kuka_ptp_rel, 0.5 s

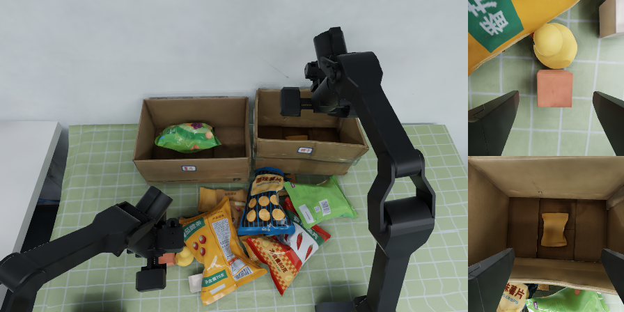R joints 7 120 119 -68 1 10, 479 -240 246, 36 2 -93, -3 -100 -4, 76. L joints -34 90 42 -36 8 52, 196 140 65, 0 -17 -98, -100 -7 1, 62. Camera 3 -29 878, 50 -2 -87, -4 -100 0

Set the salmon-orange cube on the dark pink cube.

L: PTP_REL {A1 -0.17, A2 4.60, A3 -3.25, A4 8.03, A5 -0.17, A6 -0.63}
L: GRIP(61.6)
